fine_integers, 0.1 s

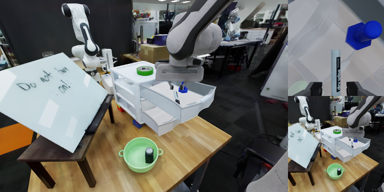R 432 -13 283, 1 0 -100, -63 -78 -1, 31. Camera 74 387 536, 74 -45 -50, -54 -84 -3
43174,-1282,28255,-29562,10476,-99,3134

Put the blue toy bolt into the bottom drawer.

43307,-2506,31600,-28986,12188,49,3330
